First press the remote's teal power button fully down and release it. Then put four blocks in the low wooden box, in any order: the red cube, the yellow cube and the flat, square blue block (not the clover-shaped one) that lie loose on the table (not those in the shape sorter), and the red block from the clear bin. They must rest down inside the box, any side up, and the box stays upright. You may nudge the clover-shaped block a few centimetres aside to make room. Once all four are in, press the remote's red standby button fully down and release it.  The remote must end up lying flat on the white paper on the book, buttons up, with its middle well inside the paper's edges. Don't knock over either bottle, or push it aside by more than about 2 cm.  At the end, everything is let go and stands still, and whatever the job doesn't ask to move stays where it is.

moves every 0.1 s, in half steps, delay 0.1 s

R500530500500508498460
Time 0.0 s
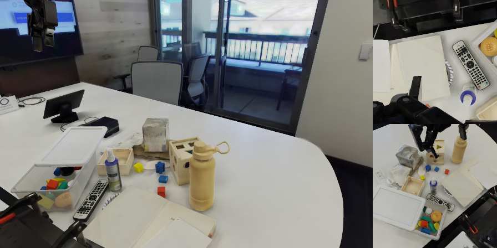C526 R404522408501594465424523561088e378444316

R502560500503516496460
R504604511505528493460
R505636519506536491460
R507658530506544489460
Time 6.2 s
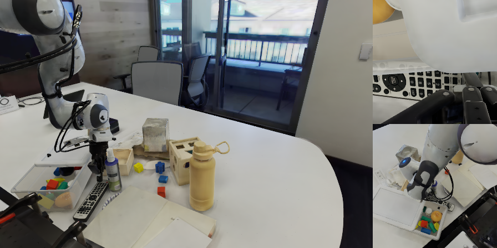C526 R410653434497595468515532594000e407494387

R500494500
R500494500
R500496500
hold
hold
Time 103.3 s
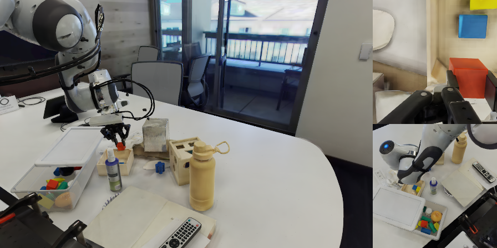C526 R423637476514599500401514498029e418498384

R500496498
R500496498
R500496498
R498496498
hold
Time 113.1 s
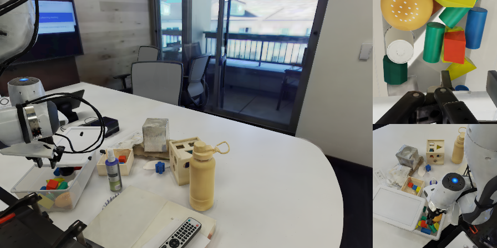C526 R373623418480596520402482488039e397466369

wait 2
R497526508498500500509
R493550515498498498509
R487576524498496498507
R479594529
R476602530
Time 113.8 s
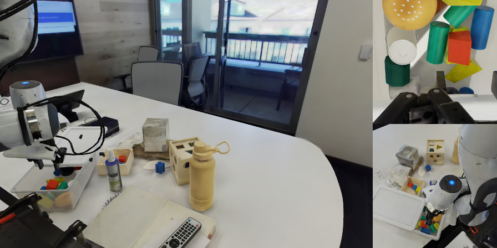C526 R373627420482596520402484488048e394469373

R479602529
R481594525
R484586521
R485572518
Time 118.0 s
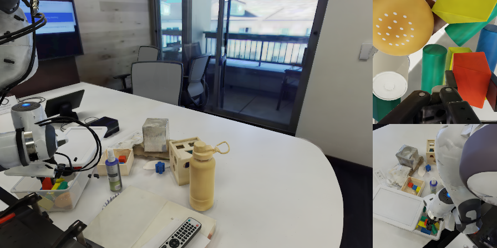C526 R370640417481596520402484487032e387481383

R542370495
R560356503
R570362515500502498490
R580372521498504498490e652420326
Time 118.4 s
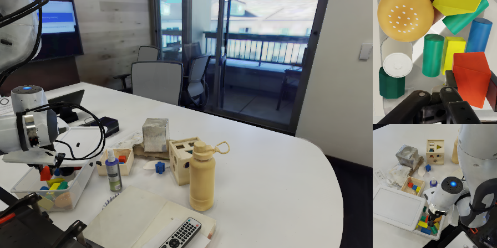C526 R373627416479596518403481485032e399469372

R575390524499506496490e627442340
R564400526e602458354
R568404541499500496490e587472367
R575406554499502496490e574482381
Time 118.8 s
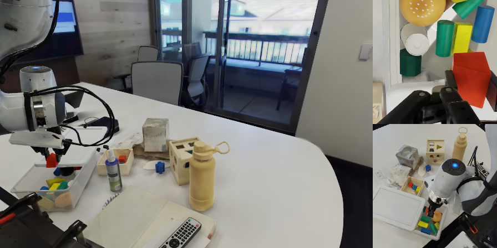C526 R380616419479596517403481488032e416462356

R588414577498502498490e568498407
R590424598498504502490
R586440609495504505490
R581448614494504509490
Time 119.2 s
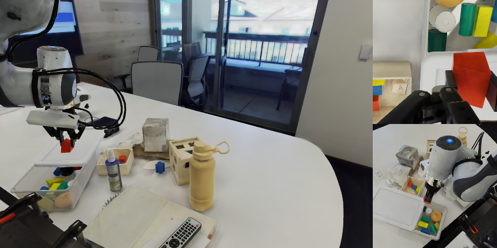C526 R394604427482597515402483490032e427461341

R577460616494506509490
R577468616494506509490
R572482619494506509490
R567494622494506509490
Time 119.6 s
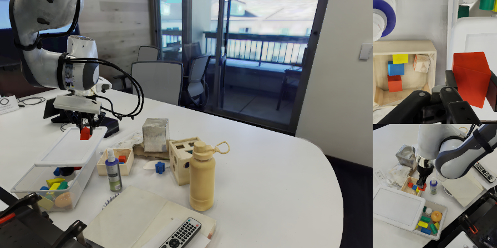C526 R406600441480597512402480494032e434467341

R559516625494506509490
R552530625492506509490
R541560623495504507490e516598601
R530584623497502504490e507608609
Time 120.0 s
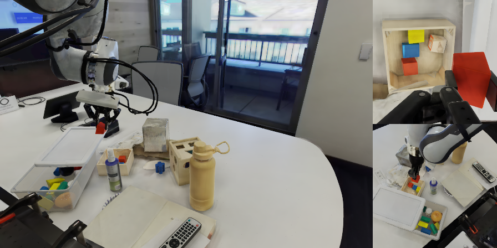C526 R415603455477597509403477497031e440478349

R511610608
R495624595
R490624579500502500490
R491618574
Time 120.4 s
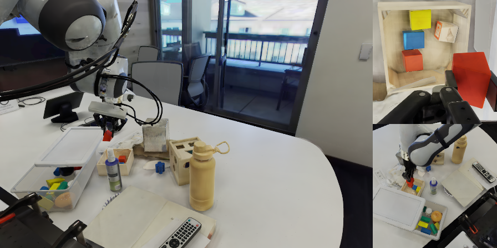C526 R414620466474596506403474498031e441492363

R491592561505504497490
R491570549507504495490
R501536541507504495490
R510508536507506493490
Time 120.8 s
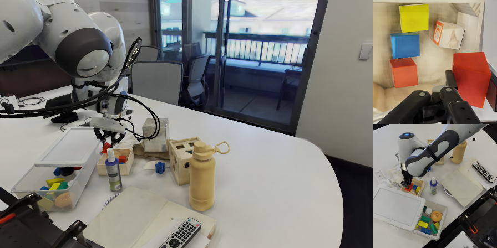C526 R409635469473596504404473497031e439504371

R520490536507506493490
R522482535507506493490
R523482533505506493490
R519484530505506493490
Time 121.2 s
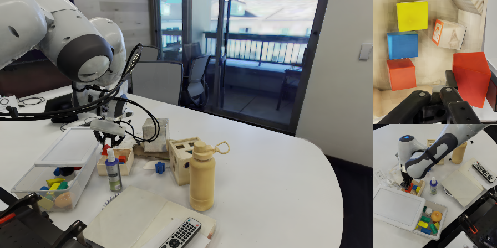C526 R408638470472596505404472497031e439507372

R514486525505506495490
R507490516503504496490
R503494505
R502496500
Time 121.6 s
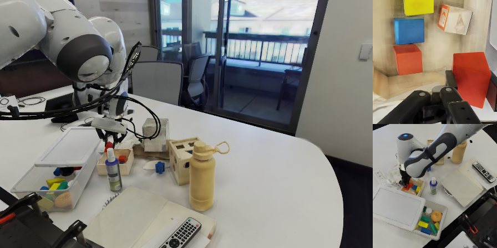C526 R410637474474596508403474498031e439507373

R503498496
R503498496
R503498496
R503498496
R503498496
R501500494
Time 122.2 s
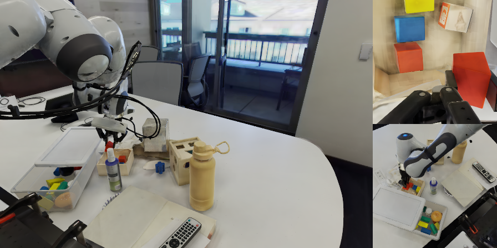C526 R411636474475596508403475499031e438507373

R499500496
R499500496
R497500495
R497500495
R499500496
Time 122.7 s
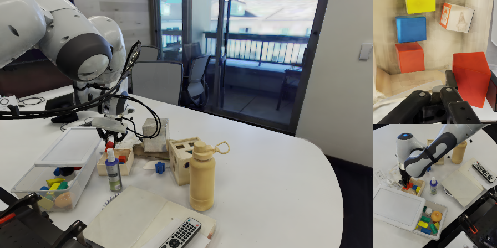C526 R411636474475597508403475499031e438507373

hold
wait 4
R503512507501494504490
R508524514500488510490
R507536516500488510490
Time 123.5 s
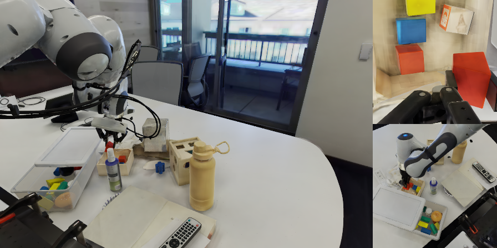C526 R411636474475597508403475499031e438506373

R507548516500490510490
R499554514500494510490
R496558511500496510490
R496560511501496508490
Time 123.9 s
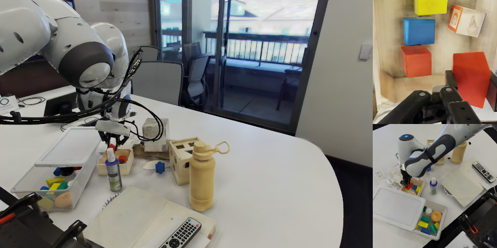C526 R412641474474596507404474495031e439511373

R497558516501496506490
R499558518501496504490
R500558522501496504490
R491554515503496505490
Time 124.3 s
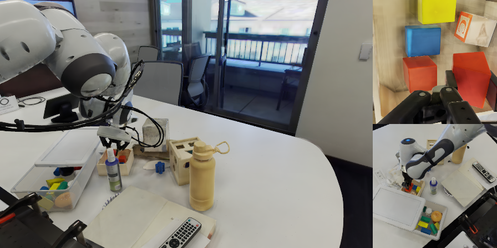C526 R412647473472596506404473495031e439516374

R484550509503496505490
R484538507503496505490
R490528510
R495520515
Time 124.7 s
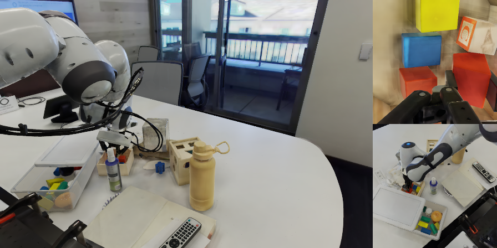C526 R411652472471596505404472495031e439519376

R499516516
R499516516
R497516514
R496512509
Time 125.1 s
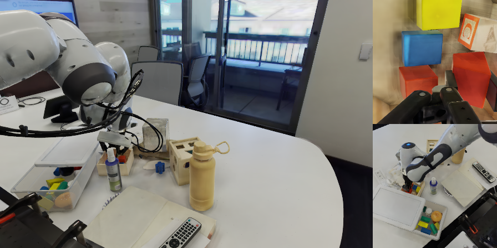C526 R411653473471596505404472494031e438520376

R497508508
R499502504
R500496502
R498496500
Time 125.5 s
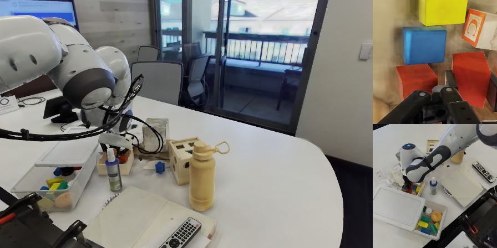C526 R411654474471595506405471493031e438523376

R498496500
R498496500
R498496498
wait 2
R501498496
R501498496
R501498496
R501498496
R501498496
R501498496
R501498496
R501498496
R499500496
R499500496
R497500495
R499500496
hold
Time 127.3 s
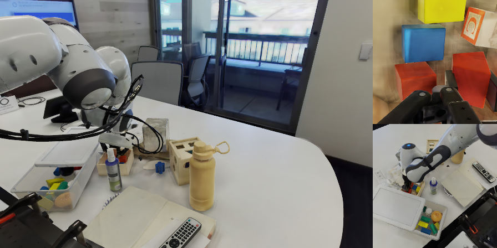C526 R410654475470595507405471493031e438523376

hold
hold
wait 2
R500498500500500500514
R500498500500500500510
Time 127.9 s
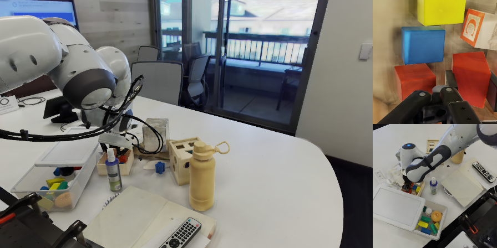C526 R410654474470595506405471493031e438523376

R500500500500500500510
hold
hold
hold
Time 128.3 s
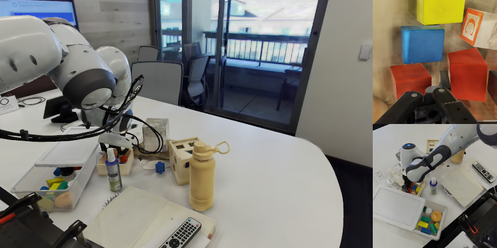C526 R410654475470595506405470493042e438523376

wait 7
R493470493
R486440485
R503400470498504498500
R524370458497508495500
R563370424496514491500
R591382393492520490500
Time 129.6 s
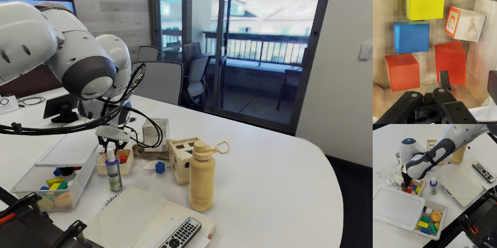C526 R411643473470595508405470494042e441513372

R608400367492524490500
R611412358492526490500
R609426357492528490500e504372399
R606436363494528491500e491382407
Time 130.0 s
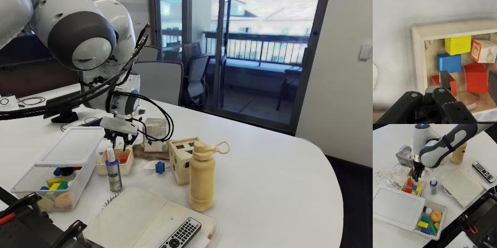C526 R428629456475597506403475504042e447496358

R605448369496530489500
R611460372496532489500
R615474372496532487500
R618484375498530487500
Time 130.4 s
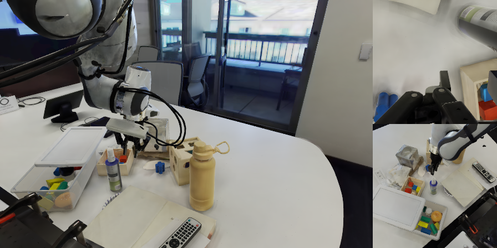C526 R446624435481598504404480517042e448484344

R618492379500530488500
R619498383500530490500
R620502386500530488500
R624506388500528488500
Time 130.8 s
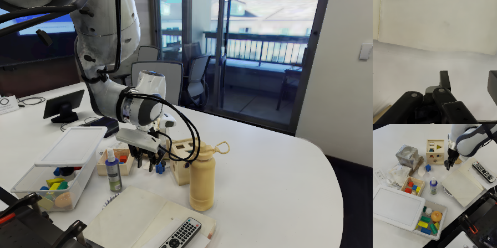C526 R465625414486599502407486533042e447478334

R629508393501526486500
R636510399501524486500e501494474
R642510404501524484500
R649510409501524484500
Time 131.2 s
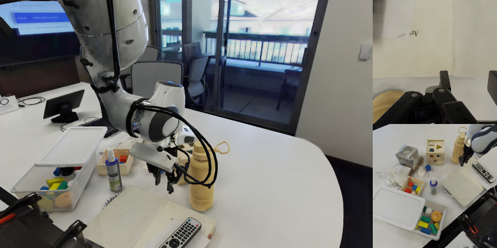C526 R483628394491600501412492547042e448477327

R640508422501522486500
R632508433502518488500
R601516447504514491500
R571526456503510492500
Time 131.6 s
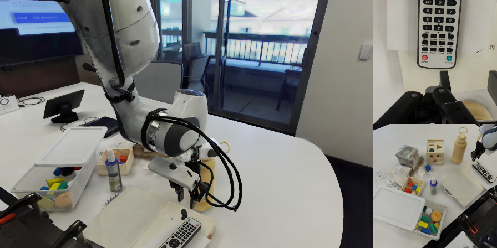C526 R502629378497600498418499558042e449478323

R544526482505506495500
R528520503507502497500
R523512518507498497500
R524506523507498495500
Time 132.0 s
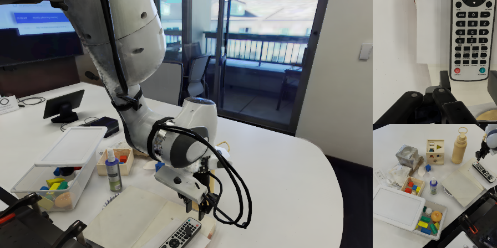C526 R506631371498600497421500561042e451479322

R524504523507498495500
R522504522507498495500
R517506519507498497500
R512506514
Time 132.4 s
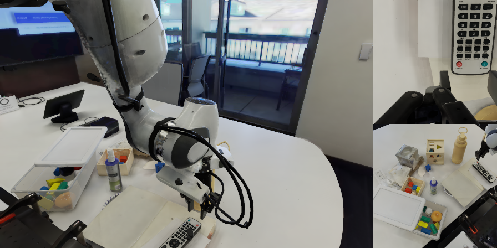C526 R508631372499600499421500561042e451480322

R506504509
R501502504
hold
hold
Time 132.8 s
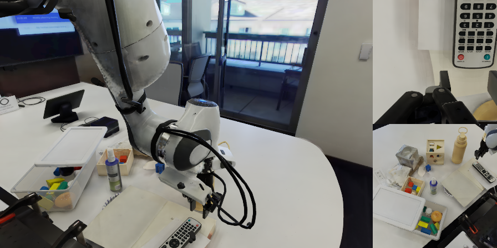C526 R509632374500600500420500560042e452481322

R498496500
R498496498
R498496498
R499496496
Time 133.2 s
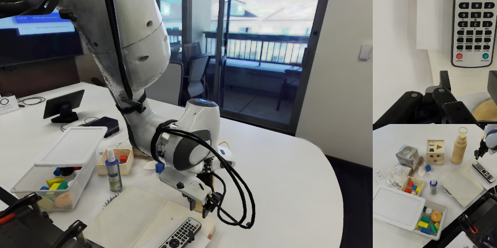C526 R509632374500600501420499561042e452482322

R499496496
R499496496
R498496498
R498496498
R498496498
R498496498
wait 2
R496500497
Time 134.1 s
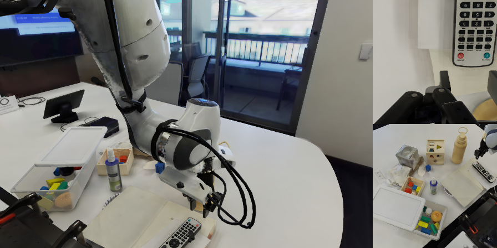C526 R509632374500600500421500561042e452481322

R496500497
R496500497
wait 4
R504500503500500500460
R507500505500500500460
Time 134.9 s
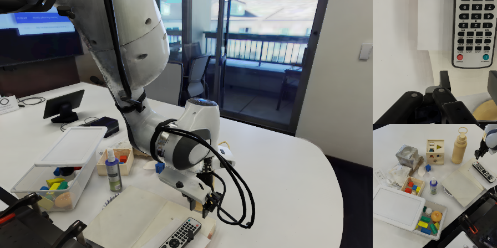C526 R509632374500600500420500561040e452481322

R507510505500500500462
R507518505498500500472
R509534506498500500482
R511546508500500500491
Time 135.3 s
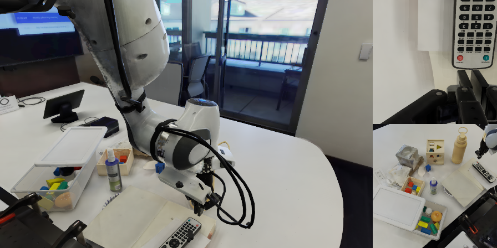C526 R509632373500600500420500560005e452481322

R514554511
R518558513
R514556511
R508550510
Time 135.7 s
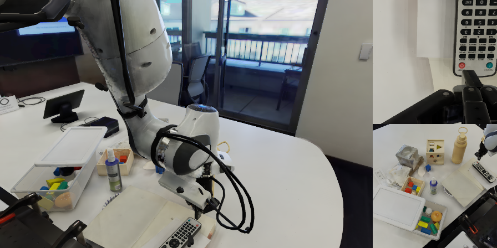C526 R508637373499600499420500560000e453484324

R510542512
R512536512
R516530513
R516528511
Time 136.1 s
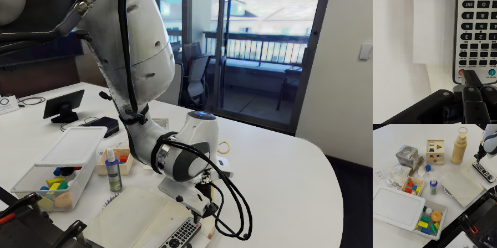C526 R508640373498600499420499561000e455486325

R516528511
R514530511
R514532511
R514532511
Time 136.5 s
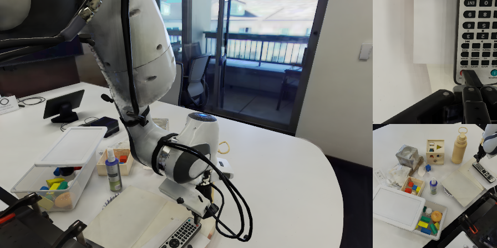C526 R508641373498600499420499561000e455487325

R514532511
R514530511
R512526510
R512524510
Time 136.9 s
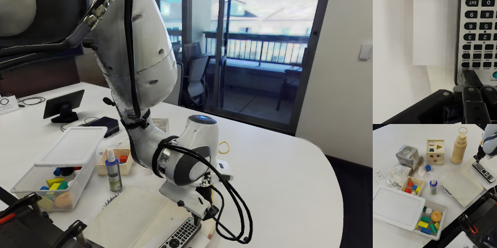C526 R508643373498600499420499560000e456488325

R512522510
R514520511
R514520511
R511520508
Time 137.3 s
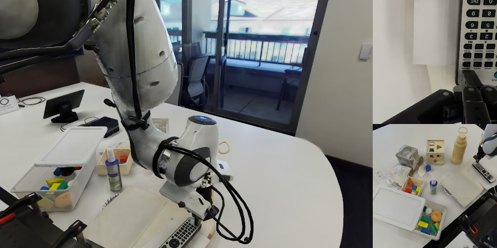C526 R508643373498600499420499560000e456489325

R507516507
R503512505
R501512504
R501512504
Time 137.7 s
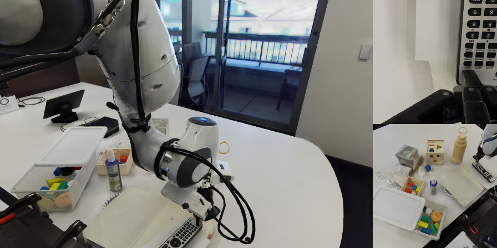C526 R509644374500600499420500560000e457490325

R501512504
R496484501500502500540
R488458500500502500540
R481420494500502500540
R470384486500502500540
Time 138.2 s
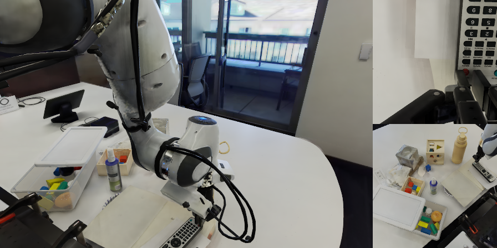C526 R510643375500600500420501560017e456489325

R458356474500502502540
R448340460497502504540
R442350451497502508540
R438364448495500507539
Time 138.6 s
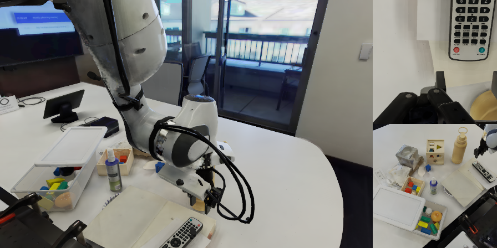C526 R510627375503600502421501561053e450478321

R451390457495498507530
R464410465495496507520
R468440474495496507511
R471464479497496508500
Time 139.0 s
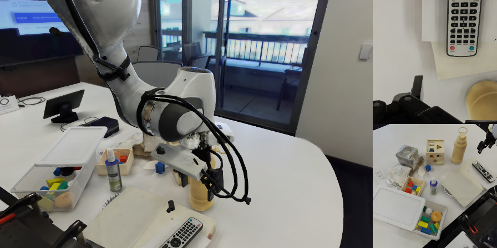C526 R507612372503600501422502562086e441467318

R471480482497496508500
R471488482499496508500
R472488485499496508500
R474486485499496508500
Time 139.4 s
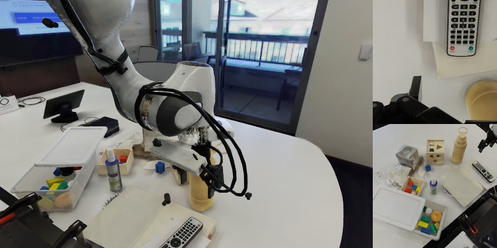C526 R507610371503600501421502562088e439465317

R480486486497498506500
R486488489
R491492494
R496496499
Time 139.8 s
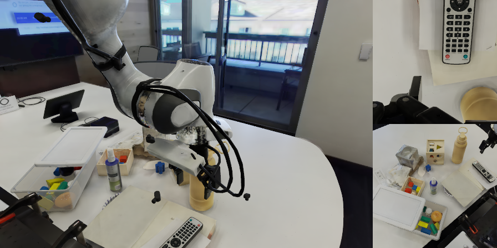C526 R504609369500600500421500561088e437464316

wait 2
R504504501
R504504501
R504504501
R504504501
R504504501
R504504503
R504504503
R504502503
R504504503
R504504503
R504502503
R504502501
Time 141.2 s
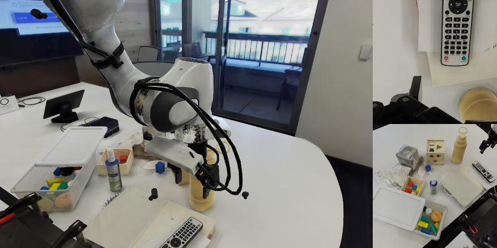C526 R503608369500600499421500561088e436463317

hold
hold
hold
hold
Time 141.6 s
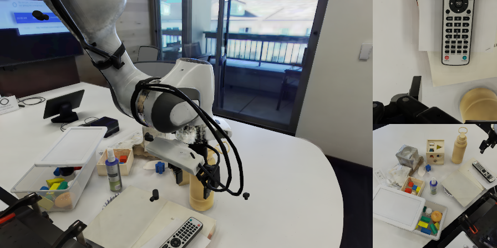C526 R504608369500600500421500561088e437464317

hold
hold
hold
hold
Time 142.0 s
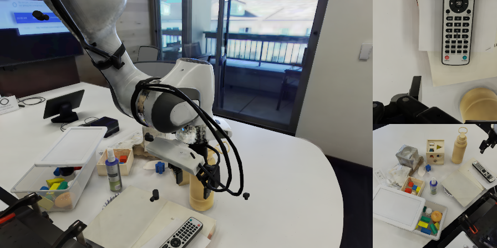C526 R504608369500600500421500561088e437464317

hold
hold
hold
hold
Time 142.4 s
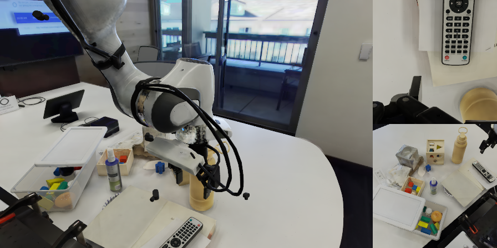C526 R504608369500600500421500561088e437464317

hold
hold
hold
hold
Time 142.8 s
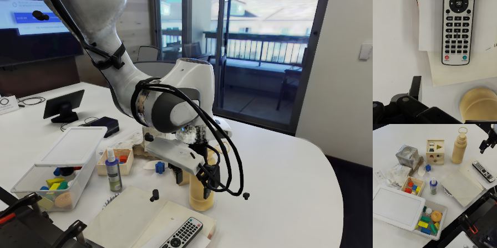C526 R504608369500600500421500561088e437464317

done
